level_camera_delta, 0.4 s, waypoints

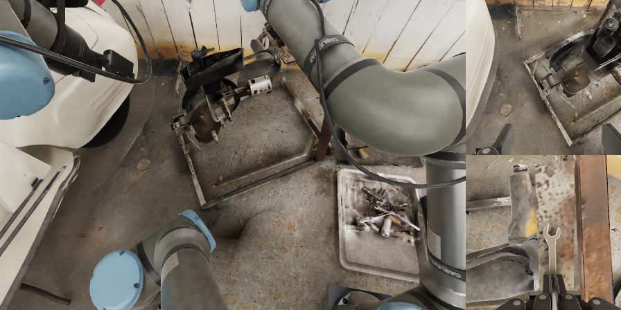R 130 520 731, -3 99 14, 96 -1 29, 7. L -279 342 393, 9 89 45, 99 -2 -14, 88. Camera 944, -6 87 49, 100 7 0

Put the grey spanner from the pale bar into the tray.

R524468479500500500493
